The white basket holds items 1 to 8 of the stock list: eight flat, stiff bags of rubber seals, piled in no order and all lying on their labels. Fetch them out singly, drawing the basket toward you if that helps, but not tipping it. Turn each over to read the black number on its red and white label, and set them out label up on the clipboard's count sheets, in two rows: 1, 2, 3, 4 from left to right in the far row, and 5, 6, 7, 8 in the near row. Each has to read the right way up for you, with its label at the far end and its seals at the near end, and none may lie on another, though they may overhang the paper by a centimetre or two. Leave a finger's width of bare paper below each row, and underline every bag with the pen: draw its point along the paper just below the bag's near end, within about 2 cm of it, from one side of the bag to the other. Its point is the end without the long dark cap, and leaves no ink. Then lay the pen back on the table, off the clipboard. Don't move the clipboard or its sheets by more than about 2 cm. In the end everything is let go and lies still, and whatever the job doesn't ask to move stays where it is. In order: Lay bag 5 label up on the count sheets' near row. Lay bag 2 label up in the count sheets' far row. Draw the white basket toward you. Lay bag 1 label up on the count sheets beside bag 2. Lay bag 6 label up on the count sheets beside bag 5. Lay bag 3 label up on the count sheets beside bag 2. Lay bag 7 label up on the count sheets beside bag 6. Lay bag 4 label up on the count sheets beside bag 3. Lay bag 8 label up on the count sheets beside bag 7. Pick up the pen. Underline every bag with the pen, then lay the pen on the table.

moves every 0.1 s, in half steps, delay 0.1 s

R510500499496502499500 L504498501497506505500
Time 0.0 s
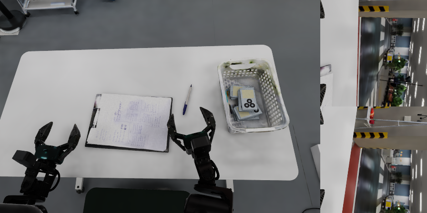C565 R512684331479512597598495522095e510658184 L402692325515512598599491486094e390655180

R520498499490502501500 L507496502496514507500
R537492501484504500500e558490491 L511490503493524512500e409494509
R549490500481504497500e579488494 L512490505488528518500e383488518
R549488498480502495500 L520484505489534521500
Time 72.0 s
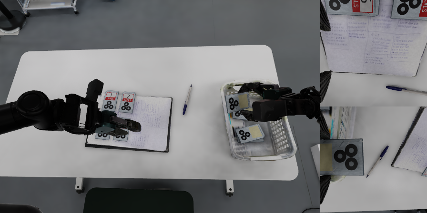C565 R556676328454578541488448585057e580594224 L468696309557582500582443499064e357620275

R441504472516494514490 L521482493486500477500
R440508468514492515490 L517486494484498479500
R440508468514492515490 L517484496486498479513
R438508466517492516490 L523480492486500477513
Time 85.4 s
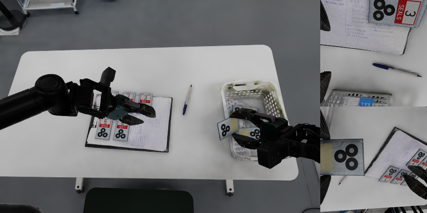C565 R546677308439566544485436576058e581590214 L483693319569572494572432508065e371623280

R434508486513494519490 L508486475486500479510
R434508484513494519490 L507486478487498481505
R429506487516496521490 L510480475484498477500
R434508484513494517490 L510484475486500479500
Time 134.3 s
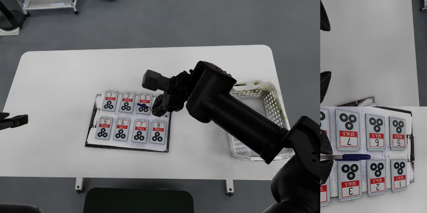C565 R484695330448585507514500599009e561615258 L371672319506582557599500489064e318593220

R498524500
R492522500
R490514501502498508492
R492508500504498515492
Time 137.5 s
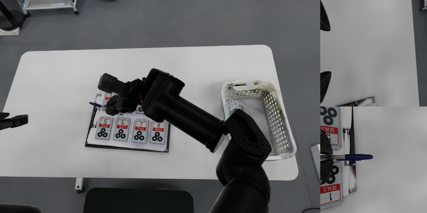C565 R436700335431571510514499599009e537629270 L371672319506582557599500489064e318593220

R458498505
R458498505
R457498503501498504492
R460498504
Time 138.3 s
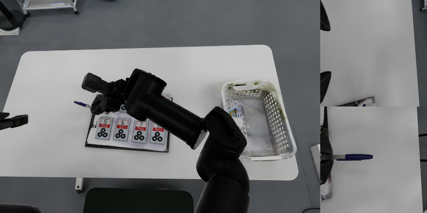C565 R421700337428568510514500599009e526631273 L371672319506582557599500489064e318593220

R460498504
R460500504
R468498502
R476498502500498502492
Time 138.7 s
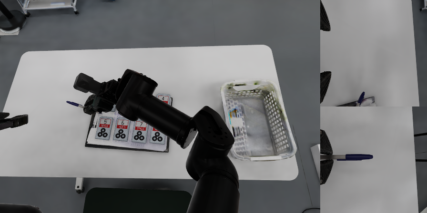C565 R413700337426567510514500599009e521632274 L371672319506582557599500489064e318593220

R500482502
R516464498
R541464490
R559476481
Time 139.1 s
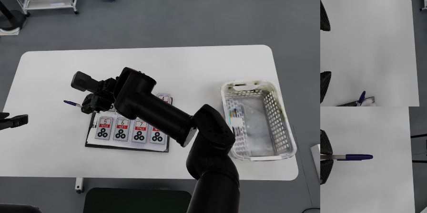C565 R416695336426567510513500599009e525631273 L371672319506582557599500489064e318593220

R566488477
R565494471
R563498465
R563502463e567486471
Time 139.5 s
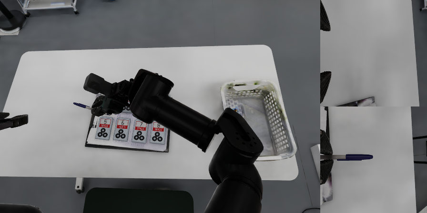C565 R427693331426567510513500599009e536629270 L371672319506582557599500489064e318593220

R563502463e564482469
R565502463
R561502464
R560504462
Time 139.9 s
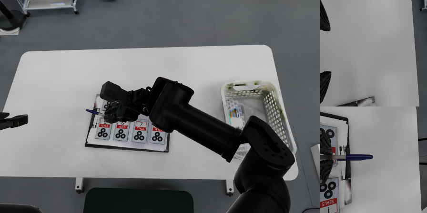C565 R441694323426567510513500599008e550626262 L371672319506582557599500489064e318593220

R562502461
R562502461
R562502461
R562502459
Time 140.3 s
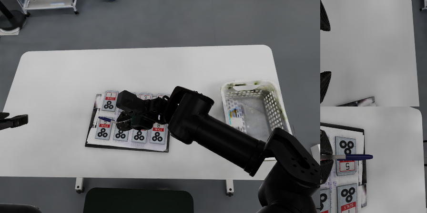C565 R453694316426567510513499599008e560623253 L371672319506582557599500489064e318593220

R562504461
R562504461
R562504461
R557504463
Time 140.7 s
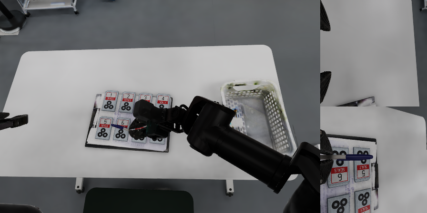C565 R464694310426566510513499599008e567619246 L371672319506582557599500489064e318593220

R537504476
R530502480
R528500478
R530504480
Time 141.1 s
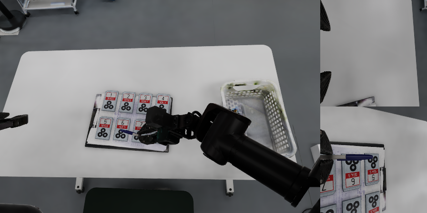C565 R472694305426567510513499599008e572615240 L371672319506582557599500489064e318593220

R523504484
R517502485
R514500488
R512500489
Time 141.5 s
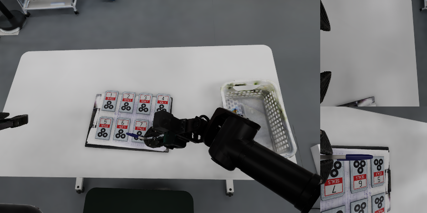C565 R477695302426567510514500599008e574612236 L371672319506582557599500489064e318593220

R512500489
R512502489
R512502491
R507502494
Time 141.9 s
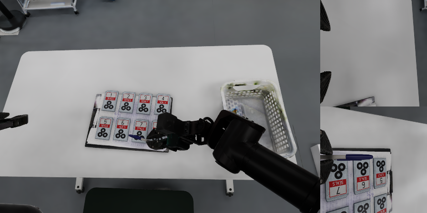C565 R479695301426567510513500599008e575611234 L371672319506582557599500489064e318593220

R503502497
R500500498
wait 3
R498510500501500512493
R497522503503500526493
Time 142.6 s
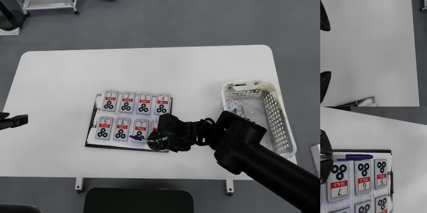C565 R479694300425565510513499599008e575611234 L371672319506582557599500489064e318593220

R500534500500502516493
R498530499499502502495
R490510502501500506500
R492506502501500510500
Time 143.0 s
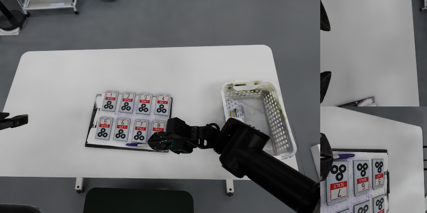C565 R479699301419558511513499599000e574615234 L371672319506582557599500489064e318593220

R490508501500500508500
R500500500500500500500
R500500500500500500500
hold
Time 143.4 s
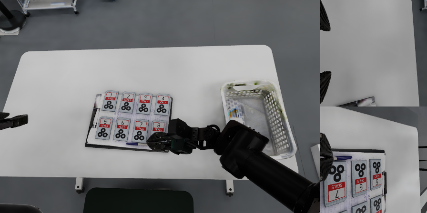C565 R478700300417555511513500599000e573616234 L371672319506582557599500489064e318593220

hold
hold
hold
hold
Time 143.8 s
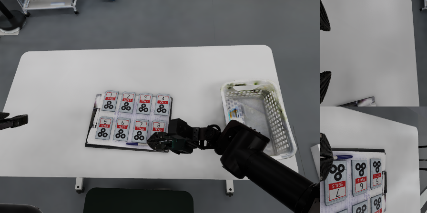C565 R478700301417555511513500599000e573616234 L371672319506582557599500489064e318593220

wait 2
R498502500500500492514
R498504500497500482508
R495498503497498474514
R497496505498496468509
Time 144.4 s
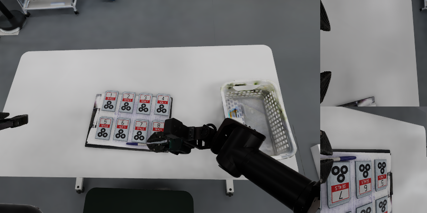C565 R478702300422562510513501599008e573615235 L371672319506582557599500489064e318593220

R493492506499496465517
R487492507499496465513
R485494506500496467519
R485494506500496467513
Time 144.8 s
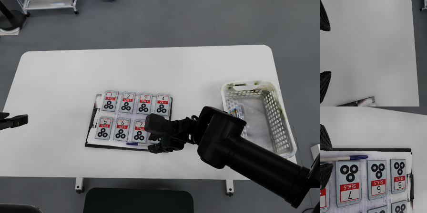C565 R479703301444582507512500599026e570615243 L371672319506582557599500489064e318593220

R486496503497496466510
R485496504498494468505
R484496502498494468500
R488498501497496466500
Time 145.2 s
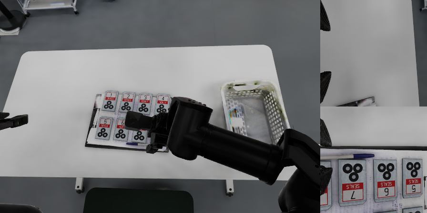C565 R479704302464593504511500599035e562617254 L371672319506582557599500489064e318593220

R486498502497496466500
R486500503497494466500
R489500505498496468500
R491500504498496469500
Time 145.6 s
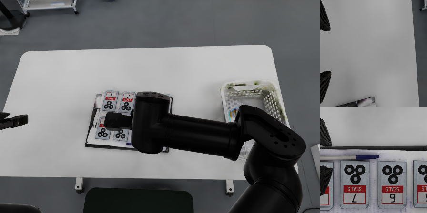C565 R477704302491600501509500600036e547618270 L371672319506582557599500489064e318593220

R493500504498498484500
R498498507
R505500503
hold
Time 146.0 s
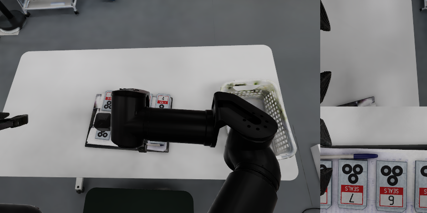C565 R476704302498600500508500600036e539616276 L371672319506582557599500489064e318593220

hold
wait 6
R502508500502498500480
R502514500502498500480
R500516500500498500484
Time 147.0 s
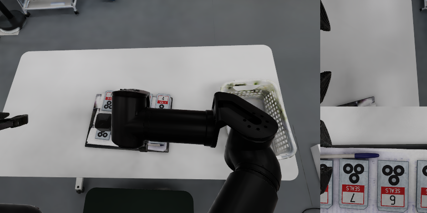C565 R477705302498600501507499600023e539616276 L371672319506582557599500489064e318593220

R500516498500498500494
R500516500
R498516499e494488508
R498512499e494484510
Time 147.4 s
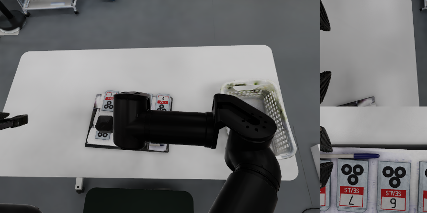C565 R477708302498600501507500600017e539616275 L371672319506582557599500489064e318593220

R499504504
R497502503
R496502501
R496500501
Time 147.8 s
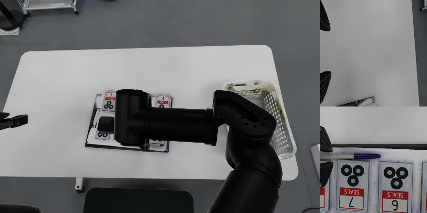C565 R477709302498600500507500600017e539615276 L371672319506582557599500489064e318593220

R496500501
R494500500
R496500499
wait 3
R496502501
R494504501
R496506501
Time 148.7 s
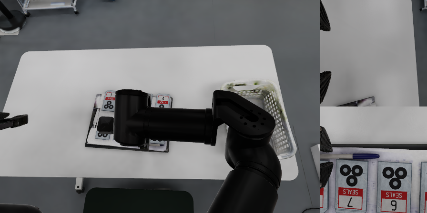C565 R476709302498600501507499600017e539614277 L371672319506582557599500489064e318593220

R500510500e494488508
R500512498e494486510
R504512501
R502510500
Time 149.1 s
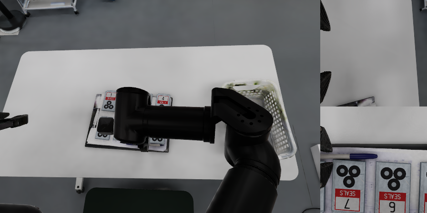C565 R476711302498600501507499600017e538613277 L371672319506582557599500489064e318593220

R502508500
R500506500500500498483
R500504498500500498483e493490506
R501502498500500500489e497490505
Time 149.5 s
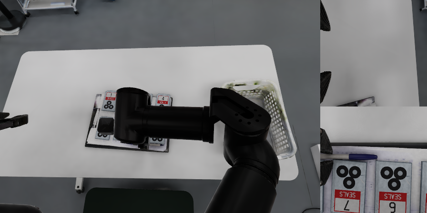C565 R476712302498600501507499600008e538613278 L371672319506582557599500489064e318593220

R501502498500498500493
R502502500500500498493
R504502499500500498493
R501488498
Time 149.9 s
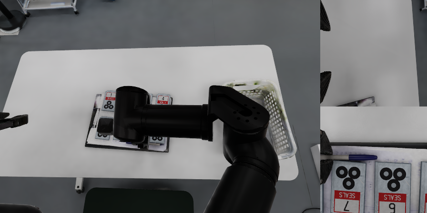C565 R476712302499600501506499600008e537612278 L371672319506582557599500489064e318593220

R501474498
R500460500
R499450502
R498454500e505456511
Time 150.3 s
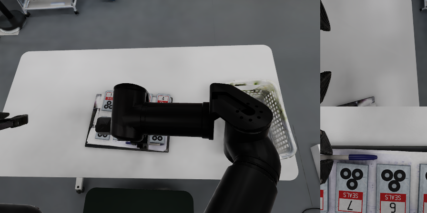C565 R476708301499600500506500600008e538610279 L371672319506582557599500489064e318593220

R499460502e503450512
R504478507
R501492506
hold
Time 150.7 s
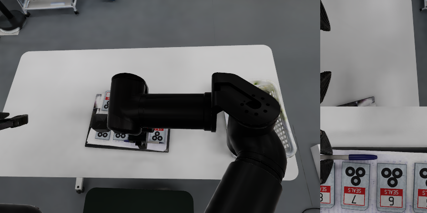C565 R476701301499600501506499600008e539604280 L371672319506582557599500489064e318593220

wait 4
R502496500501500512493
R504494499502502524493
R518492499502504531493
R518492497502504532493e593482435
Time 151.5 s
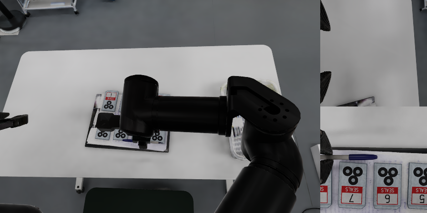C565 R475700301487599502506499600008e546602275 L371672319506582557599500489064e318593220

R520492497502506532493
R519494495503506534493
R519494495503506534493
R521498493500504533493
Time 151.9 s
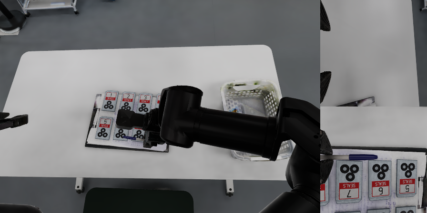C565 R477698302459591506510498600008e564601259 L371672319506582557599500489064e318593220

R517496496500504533493
R522498496502506532493
R524500496502506532493
R523500494500506533493
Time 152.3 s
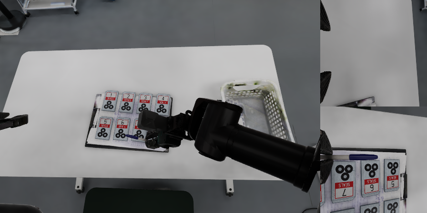C565 R478695301437577508511499599008e573602246 L371672319506582557599500489064e318593220

R518504497499504519493
R514510498
R502504500
hold
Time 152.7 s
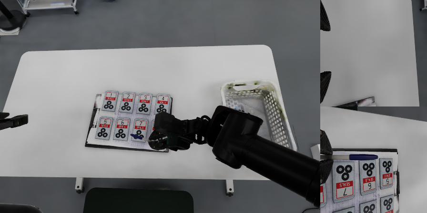C565 R481696301431572509513500599008e575603241 L371672319506582557599500489064e318593220

hold
R501514498
R501526498
R500528498
R498522499
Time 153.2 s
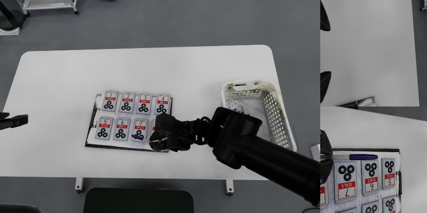C565 R481698300431572509513500599008e574603241 L371672319506582557599500489064e318593220

R494514500501500506493
R494510500502500514493
R493510498502502514493
R489508499501502512493
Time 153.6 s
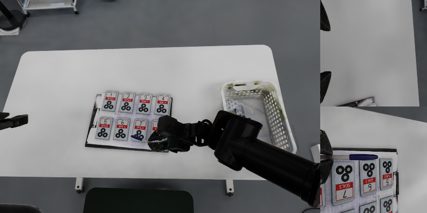C565 R479701301426566510513499599008e573606242 L371672319506582557599500489064e318593220

R475504500500500508493
R468504502
R461502502499500502493
R459500502
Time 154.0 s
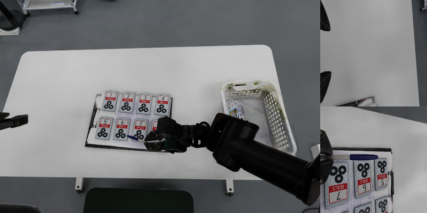C565 R474701301423563511514500599008e572608244 L371672319506582557599500489064e318593220

R459502502501498504493
R459500502
R461500502501500504493
R460500504
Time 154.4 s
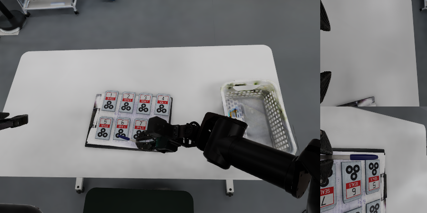C565 R467701302422561511513500599008e570610247 L371672319506582557599500489064e318593220

R459502502
R459500502499500504493
R459500500
R461502502
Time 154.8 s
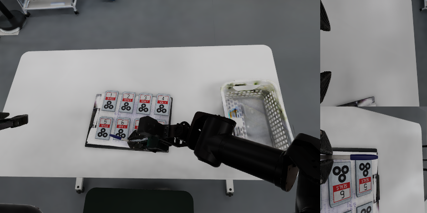C565 R459701302421560511514500599008e567613251 L371672319506582557599500489064e318593220

R460500504500500502493
R460500504501498504493
R462500504
R462500506501500504493
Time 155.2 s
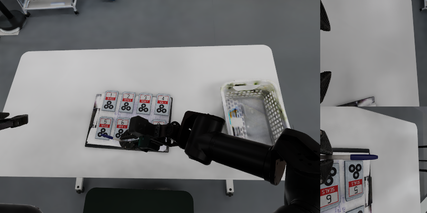C565 R451701303419558511513500599008e563615255 L371672319506582557599500489064e318593220

R460500504
R462502504
R459500502499500502493
R460500504499500504493e480522509
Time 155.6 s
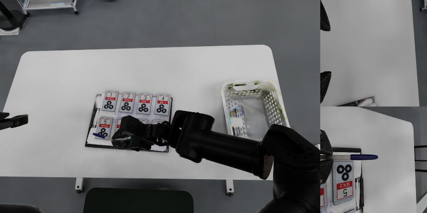C565 R444701304418557511513500599008e559618258 L371672319506582557599500489064e318593220

R462502504e480522509
R462502504501500504493
R462502504
R462502504
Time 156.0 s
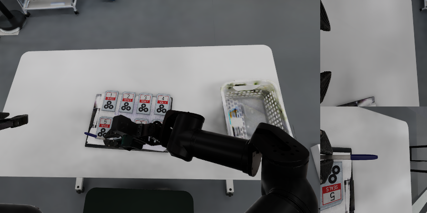C565 R436701305417554511513500599008e555622261 L371672319506582557599500489064e318593220

R460500504500500502493
R460500504501500504493
R462502504
R462500504499502504493
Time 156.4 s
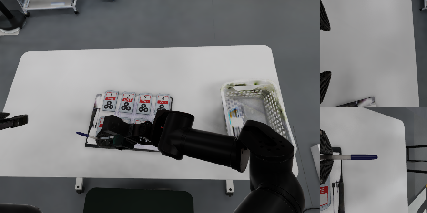C565 R429701305416553511513500599008e551624263 L371672319506582557599500489064e318593220

R460500504
R462502504501500504493
R460500504
R462502504
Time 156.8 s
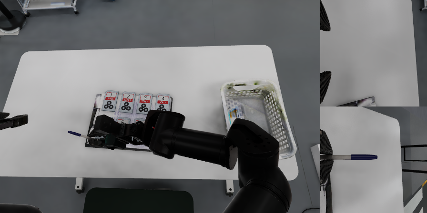C565 R422701306415551512513500599008e546627265 L371672319506582557599500489064e318593220

R460500504500500502493
R462500504499500504493
R462500504
R462502504
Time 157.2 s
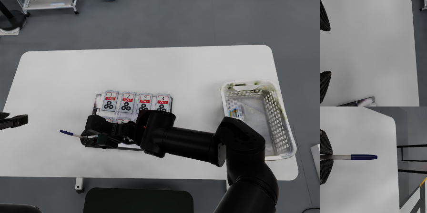C565 R413701307414549511513500599008e540629268 L371672319506582557599500489064e318593220

R474500503500500502493
R484500502
R488502503
R500482500
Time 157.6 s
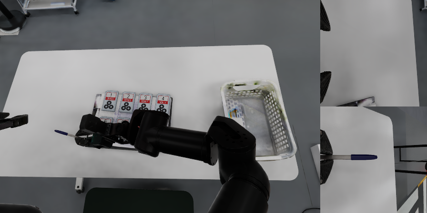C565 R410701307413548511513500599008e537630269 L371672319506582557599500489064e318593220

R516464498
R515470502
R508490506
hold
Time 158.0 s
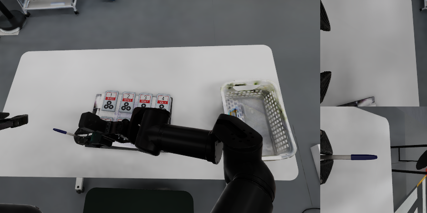C565 R411697307413548511513500599008e540628269 L371672319506582557599500489064e318593220

hold
R529494507
R555488515
R572490525
R572494525
